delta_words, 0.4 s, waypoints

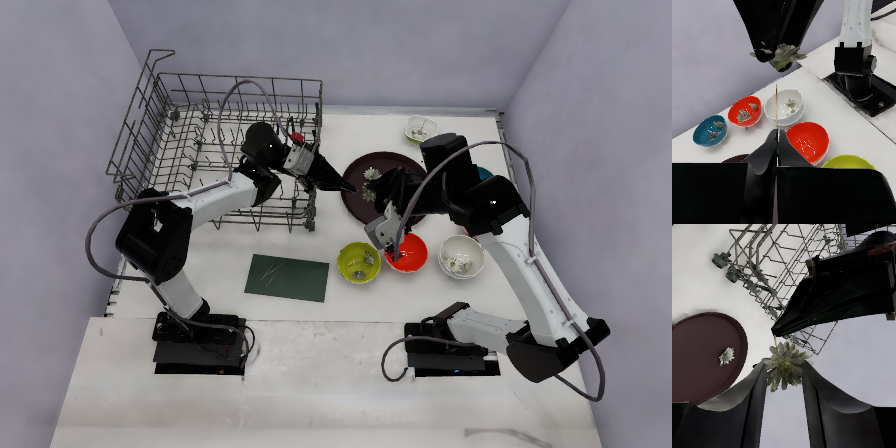R 89 632 402, -75 62 24, -51 -77 39, 29. L 47 675 442, 90 -6 -43, -39 33 -86, 0. Camera 976, 2 88 47, 100 -2 0

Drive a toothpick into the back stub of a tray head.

R right 3 away 2 tipaway 0 close 7 L right 0 tipaway 0 close 1
